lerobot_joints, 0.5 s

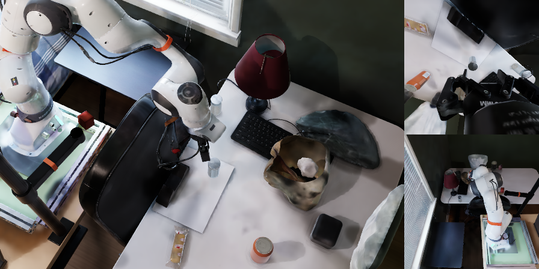R joints -43 24 -38 -118 30 142 -44, 609 111 115, 12 7 -99, -55 84 0, 87. Camera 907 -527 1541, -20 42 -88, 90 44 0
{"j1.pos": -43.4, "j2.pos": 24.3, "j3.pos": -37.9, "j4.pos": -117.9, "j5.pos": 29.8, "j6.pos": 141.9, "j7.pos": -44.3, "grip.pos": 100}

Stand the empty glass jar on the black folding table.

{"j1.pos": -48.6, "j2.pos": 32.5, "j3.pos": -33.5, "j4.pos": -112.2, "j5.pos": 35.2, "j6.pos": 143.1, "j7.pos": -49.0, "grip.pos": 100}
